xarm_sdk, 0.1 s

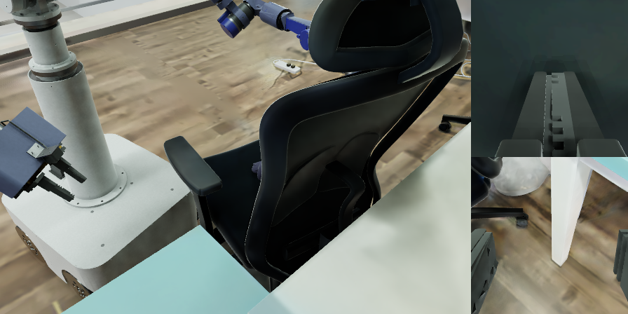R 374 -299 875, 63 34 -70, 48 -88 1, 41. L 727 374 795, 76 -30 -58, -38 -93 -1, 0. Camera 906 -510 1353, -46 62 -64, 80 60 0
right.set_servo_cartesian([374.3, -298.6, 874.7, 179.5, -45.4, 28.8])
right.set_gripper_position(421)
left.set_servo_cartesian([727.0, 373.6, 795.2, -179.0, -54.6, -22.9])
left.set_gripper_position(0)

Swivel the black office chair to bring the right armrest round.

right.set_servo_cartesian([374.5, -298.8, 874.5, 179.5, -45.4, 28.9])
right.set_gripper_position(426)
left.set_servo_cartesian([729.8, 361.4, 795.4, -178.9, -54.6, -24.9])
